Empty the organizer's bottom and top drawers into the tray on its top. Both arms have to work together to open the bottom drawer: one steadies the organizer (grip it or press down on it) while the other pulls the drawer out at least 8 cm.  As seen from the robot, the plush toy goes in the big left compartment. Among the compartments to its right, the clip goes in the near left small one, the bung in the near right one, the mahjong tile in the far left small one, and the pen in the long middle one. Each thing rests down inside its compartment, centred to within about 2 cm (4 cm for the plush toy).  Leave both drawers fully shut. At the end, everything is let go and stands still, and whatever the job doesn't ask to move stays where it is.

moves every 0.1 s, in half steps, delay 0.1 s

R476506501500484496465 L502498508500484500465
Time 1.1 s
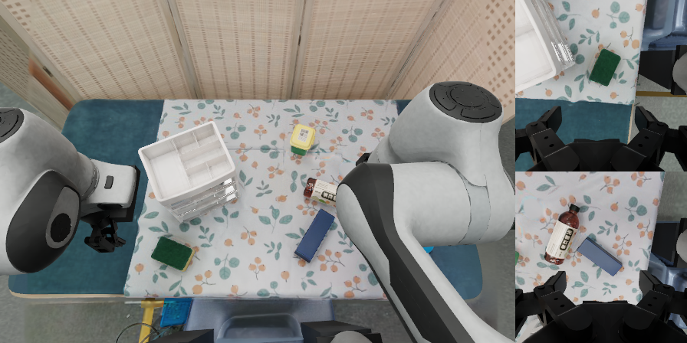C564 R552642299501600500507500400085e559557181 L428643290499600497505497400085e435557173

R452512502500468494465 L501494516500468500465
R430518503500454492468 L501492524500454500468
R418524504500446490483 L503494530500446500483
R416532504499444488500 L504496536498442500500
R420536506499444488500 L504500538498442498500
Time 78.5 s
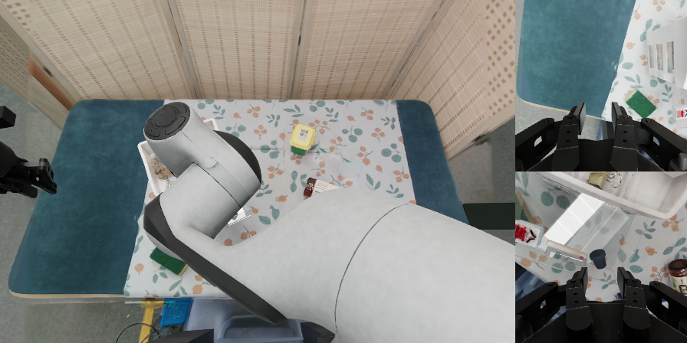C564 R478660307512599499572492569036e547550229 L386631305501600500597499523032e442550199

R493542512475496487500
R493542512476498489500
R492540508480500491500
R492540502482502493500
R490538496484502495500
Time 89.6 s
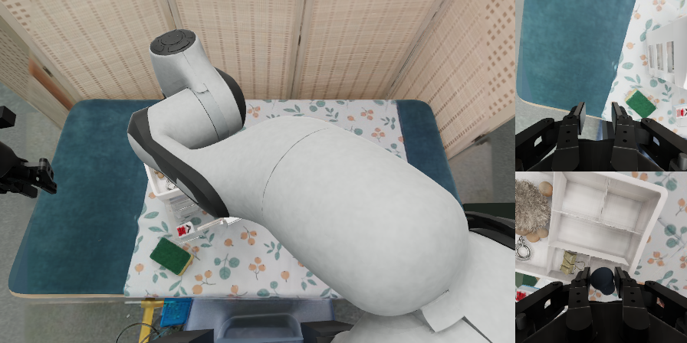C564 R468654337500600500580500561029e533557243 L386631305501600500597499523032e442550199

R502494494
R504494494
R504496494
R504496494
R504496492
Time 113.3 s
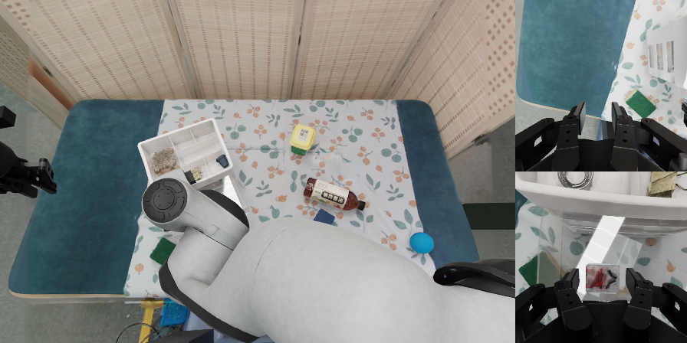C564 R455680303490597520590500544055e537553233 L386631305501600500597499523032e442550199

R502498496
hold
hold
hold
hold
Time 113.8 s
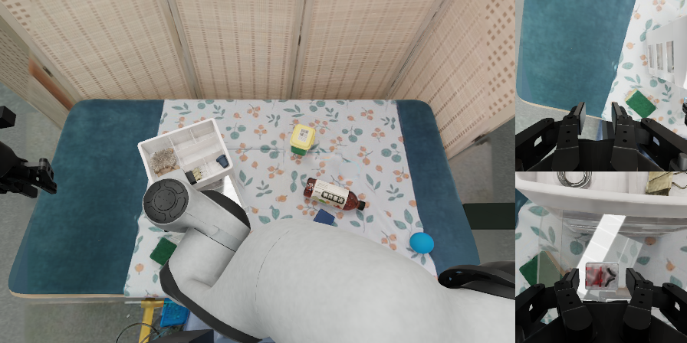C564 R456679302490597520590500543055e537553232 L386631305501600500597499523032e442550199

hold
R498500500500500500460
R498500500500500500460
R498500500500500500460
R498500500500500500463
R498502500500500500462
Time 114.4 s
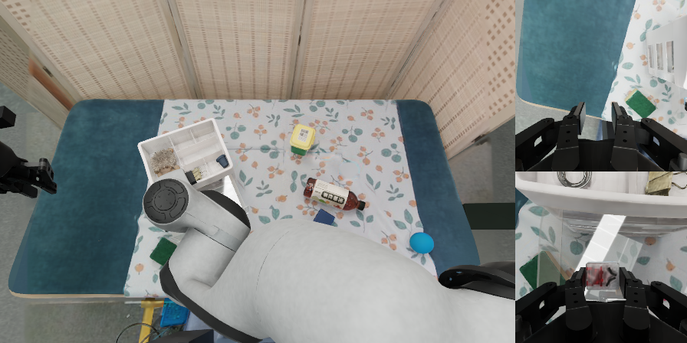C564 R456679302490597521590500543038e537553232 L386631305501600500597499523032e442550199

R498502500500500500462
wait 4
R498486500
R498472500
R500448502
R500428500
R502404502
R502388504
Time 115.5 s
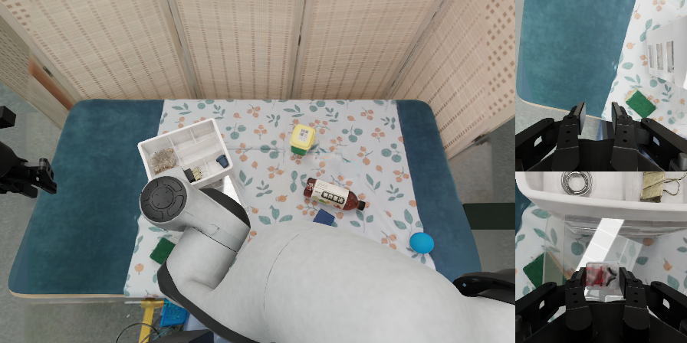C564 R456676303490597521590500543038e539552231 L386631305501600500597499523032e442550199

R501372514498502500490
R503364522
R498388546
R491418570496500500490
R486448585494500500490
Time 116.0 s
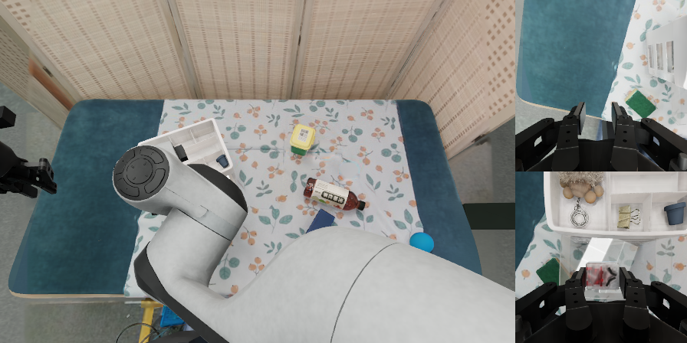C564 R456653307491597524591498541038e548550225 L386631305501600500597499523032e442550199

R480480595492500500490
R471500603490500500490
R465514607490498500490
R464516584490498500490
R464516584490498502490
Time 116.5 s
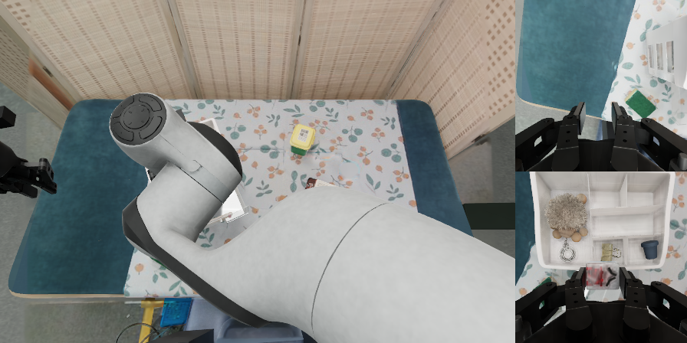C564 R456648323492597525592498539038e544551230 L386631305501600500597499523032e442550199

R462510586490498502490
R464506592492498502490
R468502581492498502490
R469504575492496502490
R471506565492496504490
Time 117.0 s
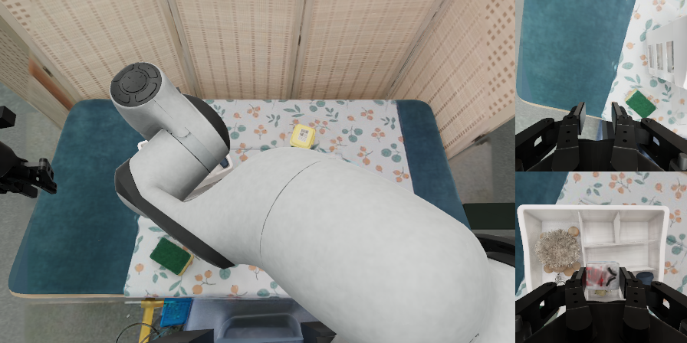C564 R453649337493597525593497538038e535555239 L386631305501600500597499523032e442550199

R471506557492496504490
R474504549492496504490
R476504543490496504490
R478504535490496504490
R479502531492496504490
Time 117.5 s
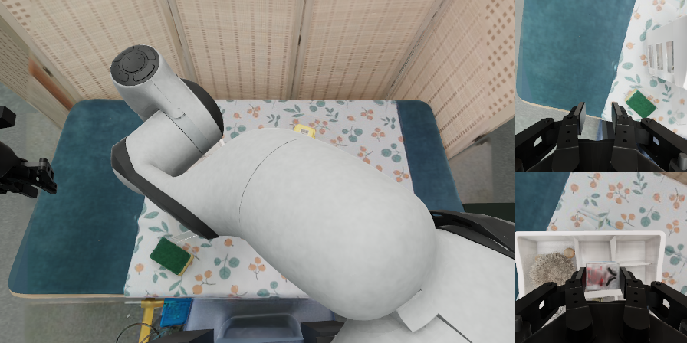C564 R451650345493597525593497537038e531558244 L386631305501600500597499523032e442550199

R479502529492496504490
R479504527492496504490
R481504527492496504490
R481504523492496504490
R483504517492496504490
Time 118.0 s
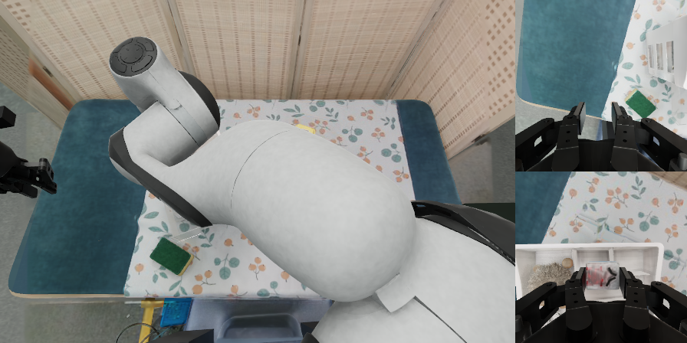C564 R450650349494597525593497537038e529560246 L386631305501600500597499523032e442550199

R483502511492494504490
R484502507492494506490
R486502505492494506490
R486502505492496506490
R488502505492496504490
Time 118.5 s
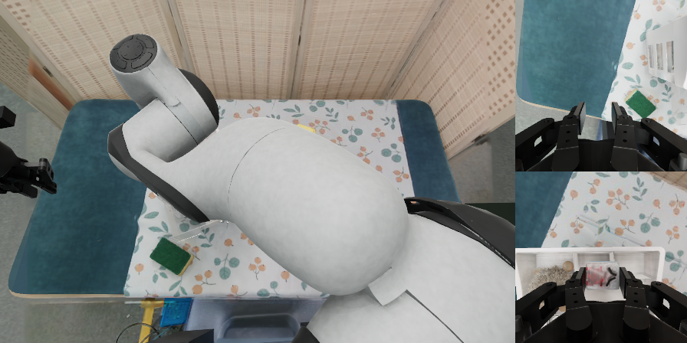C564 R449650350493597524593498538038e528561247 L386631305501600500597499523032e442550199

R490502506494498502490
R492502504
R496502500
hold
R500500496
